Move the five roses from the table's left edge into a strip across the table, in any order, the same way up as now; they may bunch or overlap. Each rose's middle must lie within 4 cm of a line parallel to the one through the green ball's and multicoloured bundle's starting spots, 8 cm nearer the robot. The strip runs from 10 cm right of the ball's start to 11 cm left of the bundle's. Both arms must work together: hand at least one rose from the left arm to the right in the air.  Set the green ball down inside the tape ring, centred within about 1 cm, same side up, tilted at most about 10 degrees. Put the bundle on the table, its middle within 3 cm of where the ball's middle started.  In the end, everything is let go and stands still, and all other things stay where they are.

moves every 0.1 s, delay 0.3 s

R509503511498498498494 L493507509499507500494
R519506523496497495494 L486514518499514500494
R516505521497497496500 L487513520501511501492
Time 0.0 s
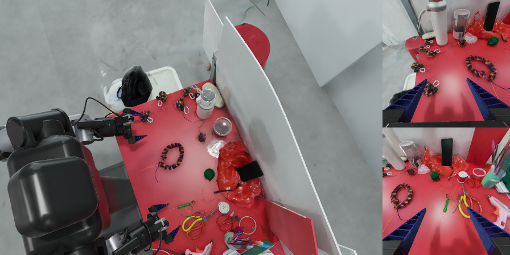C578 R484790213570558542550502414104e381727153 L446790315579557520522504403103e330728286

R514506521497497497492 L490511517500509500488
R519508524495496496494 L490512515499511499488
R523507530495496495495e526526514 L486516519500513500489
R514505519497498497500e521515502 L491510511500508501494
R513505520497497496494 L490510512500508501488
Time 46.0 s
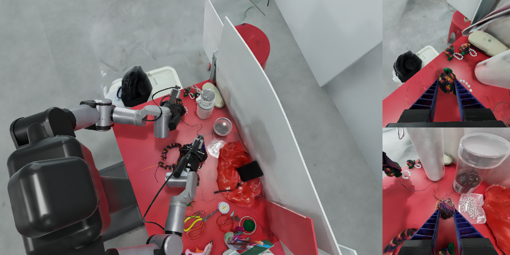C578 R513807298529564571592500462033e478732192 L484805348520579558595500467040e407748317

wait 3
R504501485 L505500487500507500500
R508502471 L509500474500515500500
R506503477 L507501480500511499500
R504501479 L505501485500508499500
R505500473500501500500 L507500482500510500500
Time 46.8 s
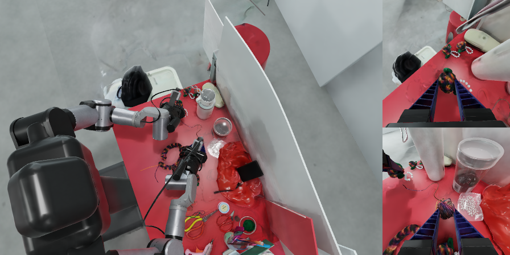C578 R514805295529564571592500462033e479732188 L485804344524579557592501461040e406748317

R510504463 L508500477500513500500
R507502467 L508500477500512500500
R509502465500501500500 L508501478500512500500
R508503465500502500500e495495473 L509500477500512500500
R504502477 L505500486500508500500
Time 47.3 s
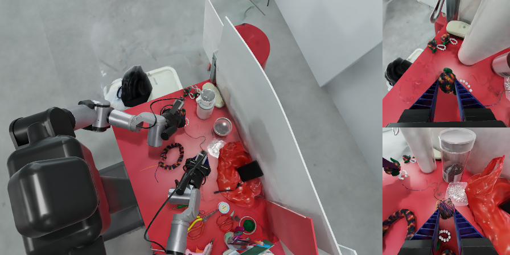C578 R518806280531564570592500460033e479729176 L489804334534579551582500443040e403749317

R505502478 L505500485499508500500
R507503473501501500500 L507500481500511500500
R509507465 L508500477500513499500
R505516473 L509500473500515499500
R505525480 L510501468500517500500
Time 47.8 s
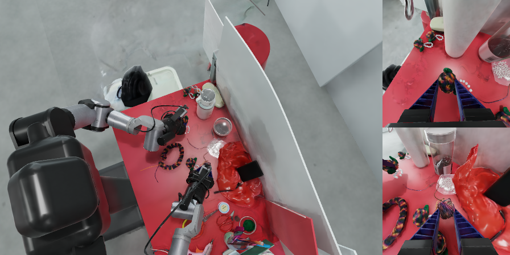C578 R522807266532564570591500458033e479726166 L492805324543579544571501429040e403749317

R502527487 L512501464499519500500
R500521495 L513499466500519500500
R499511500500500500526 L512505468500516499500
R499504499500501500526 L512512468500515499500
R499501500500500500518 L507523479500508500500
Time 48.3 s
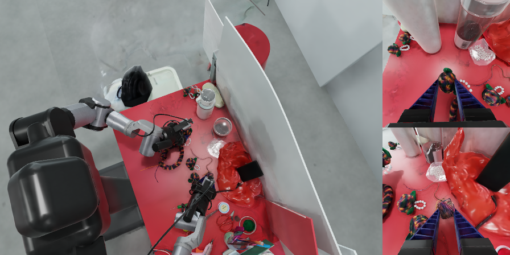C578 R525816255533564569590500457032e478725162 L497805309554579529547500412040e403749317

R498500501 L504528489
R495487494 L501526497
R492475486 L499521499
R494480489 L500511500
R492482487501504500500 L499504499500500501522
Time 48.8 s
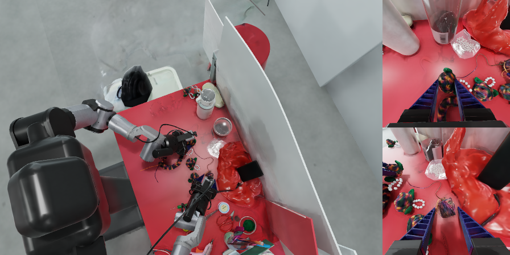C578 R525817255533564569590500457058e477726162 L501814298559578520532500405040e405749315

R490479479500508501500 L500501499500500500522
R491481481500508501500 L501500499500500500515
R492484480501510500500
R490488472501515500500
R492494478500511500500
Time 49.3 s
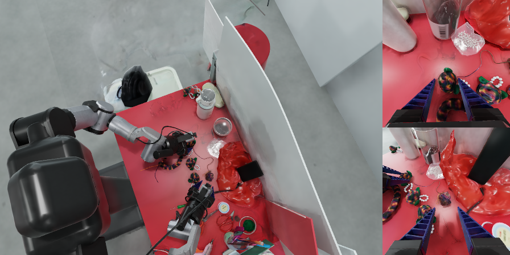C578 R521807246538565566587500451058e470724150 L501818298558579521533501405061e405750314

R492494481501510501500 L493487498
R492492474501514500500 L486474496e492498511
R491495478500511500500e469509490 L488477496e493498510
R491495482501510501500 L491482510500497498500
R493493478501512500500 L489484524502494497500
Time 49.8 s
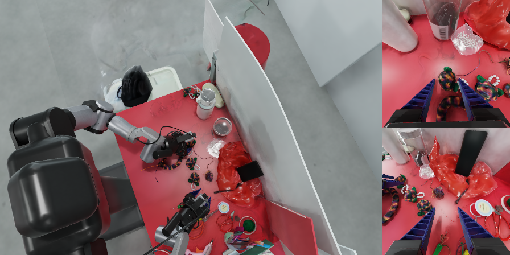C578 R519802234551564557574500433058e457727141 L499815298558579521533501406062e404750315

R491495477500512500500 L489484529503493496500
R492495479500511501500 L493491529502492496500
R493494480501510501500 L496497535503490495500
R493494480501510500500 L497500539504490495500
R495497487500507500500 L497502526502493498500
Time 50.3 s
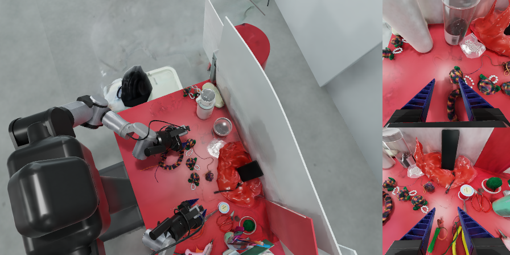C578 R515799222562564545559500419058e443731137 L494806305559576527540501408062e398749320

R497499496 L497501526502493497494e491502497
L498500532503491495494e489503497
L495502538503490496500
L497501525502493498500
L497500527503493497500
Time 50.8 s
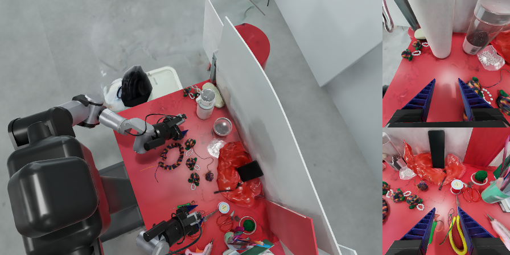C578 R513797216567564538549500413058e436731136 L493805321560569540553502416058e394749321

L497500533503491496500
L496501539503490496500
L497500526502493497500
L497501526503494497500e496502496
L497501533503492496500
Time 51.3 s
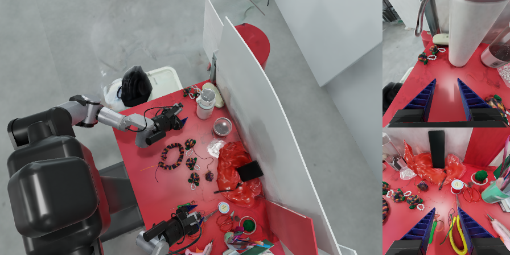C578 R513797216567564538549500413058e436731136 L492805336558563552566502425056e391749321

L495502537503490496500
L497500526502493497500
L498500519
L500499519
L499499520
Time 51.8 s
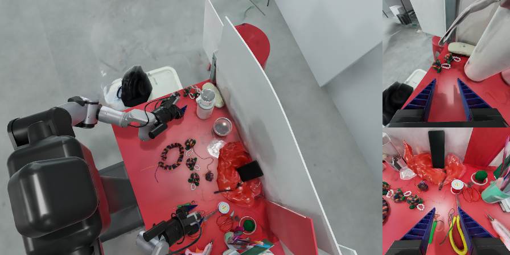C578 R513797216567564538549500413058e436731136 L490805352554557562575500434056e390749321

L499499516
L499499513
L500499511
L500499509
L500498508
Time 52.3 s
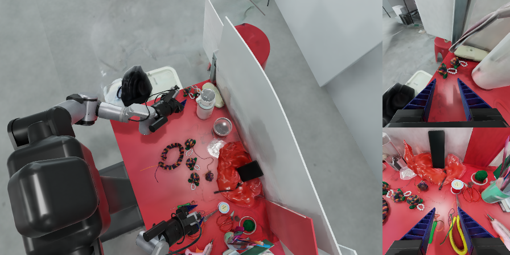C578 R513797216567564538549500413058e436731136 L490805359553556563576500435056e390748324

L500499507
L500499507
L500499507
L500499506
L500499503
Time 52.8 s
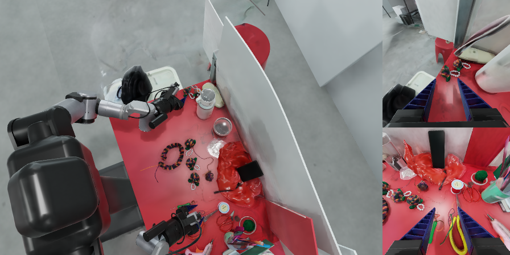C578 R513797216567564538549500413058e436731136 L490805363553556563576500435056e390747325

L500499502
L500498502
L500498502
L500499502
hold
hold
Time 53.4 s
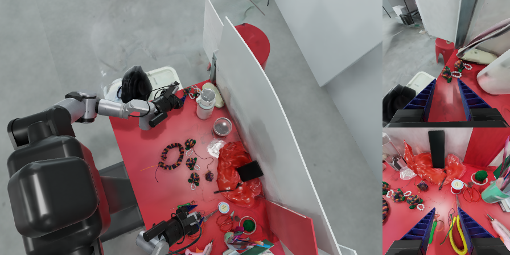C578 R513797216567564538549500413058e436731136 L490805364553556563576500436056e390747326

L505510507
L511521514
L512526515
L511526514
L509521510
L507516508
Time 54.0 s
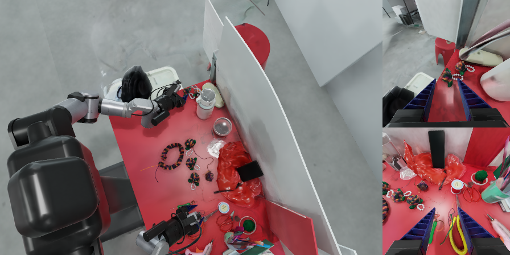C578 R513797216567564538549500413058e436731136 L492810368554556563576499435056e393747325

L504508503500500500494
L501503500500500501494
L501501498500501500488
L501501498500501500488
L500501499500500500488
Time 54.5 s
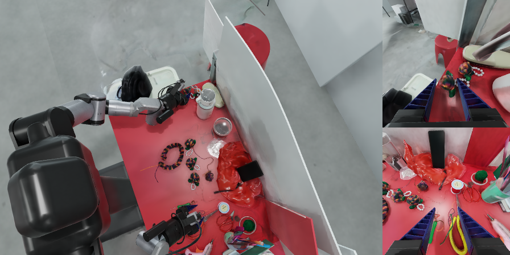C578 R513797216567564538549500413058e436731136 L496818373553556563577500436052e400747323

L499501500500500500488
L499501499500500500488
L500501499500500500488
L500500499500500500488
L500500499500500500494
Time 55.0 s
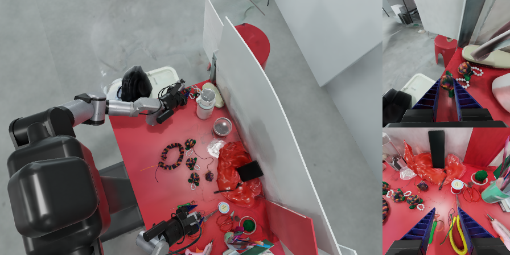C578 R513797216567564538549500413058e436731136 L496818372554556563576500435032e400747323

L500500500500500500494
L495498498500500500494
L491495495500500500504
L492485495
L496476495
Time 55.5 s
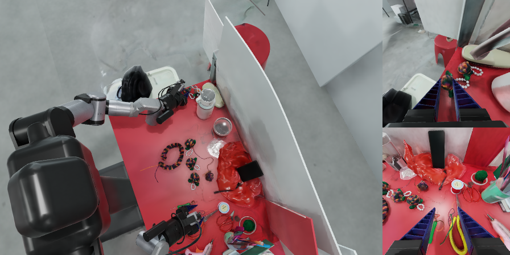C578 R513797216567564538549500413058e436731136 L496818372554556563576500435030e400747323

L496468492
L494466488
L497479491
L500492497e496502497
L499499502
